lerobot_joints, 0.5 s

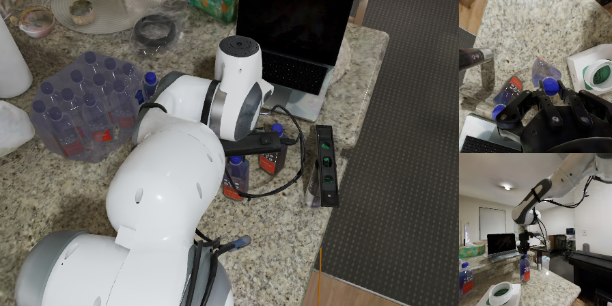R joints -10 0 12 -122 1 122 -21, 539 19 187, 0 0 -100, -41 91 0, 31. Camera -10 -130 1034, 54 16 -83, 29 -96 0
{"j1.pos": -10.3, "j2.pos": -0.4, "j3.pos": 12.0, "j4.pos": -122.2, "j5.pos": 1.0, "j6.pos": 122.1, "j7.pos": -21.5, "grip.pos": 35}

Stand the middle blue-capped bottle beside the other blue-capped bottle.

{"j1.pos": -10.2, "j2.pos": 1.6, "j3.pos": 12.1, "j4.pos": -122.5, "j5.pos": 0.4, "j6.pos": 124.4, "j7.pos": -20.9, "grip.pos": 0}
